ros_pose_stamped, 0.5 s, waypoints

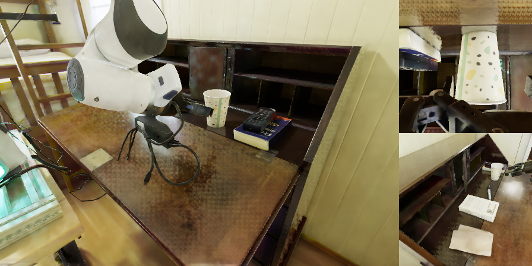R 483 -289 69, 91 -2 -40, 2 100 0, 84. Camera 67 -669 284, 65 60 -47, 68 -73 0
pose: {position: {x: 0.4828, y: -0.2886, z: 0.0693}, orientation: {x: 0.007, y: 0.838, z: -0.007, w: 0.546}}
gripper: {position: 0.0838}

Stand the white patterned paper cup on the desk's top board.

pose: {position: {x: 0.5418, y: -0.2931, z: 0.0360}, orientation: {x: 0.011, y: 0.839, z: -0.007, w: 0.544}}
